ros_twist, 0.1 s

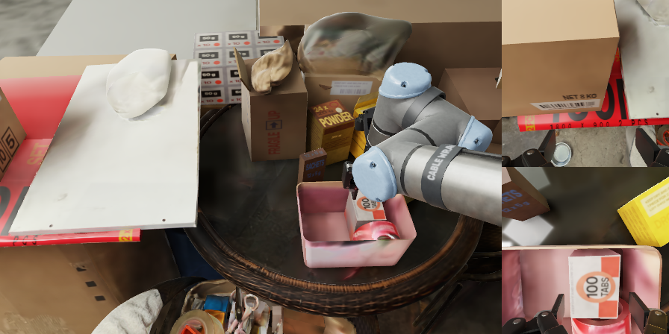R 586 -235 132, 3 0 -100, 3 -100 1, 74. L 371 546 452, 49 4 -87, 2 -100 -3, 88. Camera -4 7 848, 69 2 -73, 1 -100 -2

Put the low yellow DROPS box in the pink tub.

right_twist: {linear: {x: 0.002, y: 0.002, z: -0.006}, angular: {x: 0.00, y: 0.00, z: 0.00}}
right_gripper: {position: 0.073}
left_twist: {linear: {x: 0.000, y: 0.000, z: 0.000}, angular: {x: 0.00, y: 0.00, z: 0.00}}
left_gripper: {position: 0.088}
